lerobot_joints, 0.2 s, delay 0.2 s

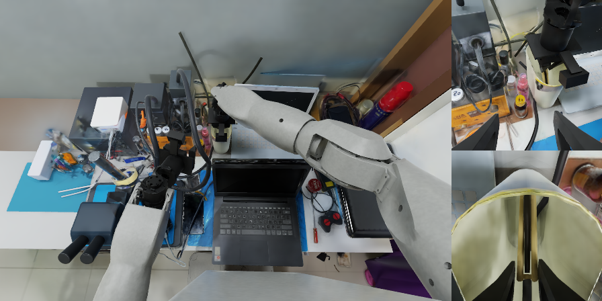R joints -54 -5 84 45 55 39 55, 650 74 127, 8 1 -100, -1 100 1, 21. L joints -23 12 -5 -117 6 31 7, 481 178 273, 85 -24 -47, -27 -96 1, 50. Torso joints -37. Base. Head 0 64. Camera 160 58 918, 43 -1 -90, 2 -100 2
{"right_j1.pos": -54.5, "right_j2.pos": -5.2, "right_j3.pos": 84.1, "right_j4.pos": 45.4, "right_j5.pos": 55.5, "right_j6.pos": 39.0, "right_j7.pos": 54.5, "right_grip.pos": 23, "left_j1.pos": -22.9, "left_j2.pos": 12.0, "left_j3.pos": -4.7, "left_j4.pos": -117.3, "left_j5.pos": 5.9, "left_j6.pos": 31.0, "left_j7.pos": 7.2, "left_grip.pos": 55, "t1.pos": -36.9, "forward.pos": 0.0, "left.pos": 0.0, "turn_left.pos": 0.0, "pan.pos": 0.0, "tilt.pos": 64.2}

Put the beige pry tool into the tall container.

{"right_j1.pos": -53.9, "right_j2.pos": -1.7, "right_j3.pos": 85.8, "right_j4.pos": 37.7, "right_j5.pos": 58.5, "right_j6.pos": 39.0, "right_j7.pos": 48.4, "right_grip.pos": 4, "left_j1.pos": -22.9, "left_j2.pos": 12.0, "left_j3.pos": -4.7, "left_j4.pos": -117.3, "left_j5.pos": 5.9, "left_j6.pos": 31.0, "left_j7.pos": 7.2, "left_grip.pos": 55, "t1.pos": -36.9, "forward.pos": -0.1, "left.pos": -0.1, "turn_left.pos": 0.0, "pan.pos": 0.0, "tilt.pos": 64.3}
